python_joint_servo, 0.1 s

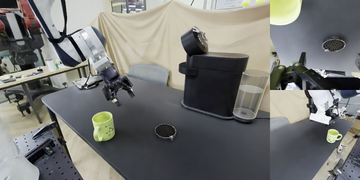R joints -21 10 35 -144 -61 128 141, 440 -8 142, 10 -59 -80, 98 20 -2, 84. Camera 101 -439 446, 61 67 -42, 72 -69 -7
arm.servo_j([-0.366, 0.177, 0.608, -2.508, -1.056, 2.242, 2.467])
arm.gripper.move(0.084)

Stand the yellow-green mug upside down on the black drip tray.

arm.servo_j([-0.243, 0.272, 0.641, -2.448, -1.007, 1.987, 2.631])
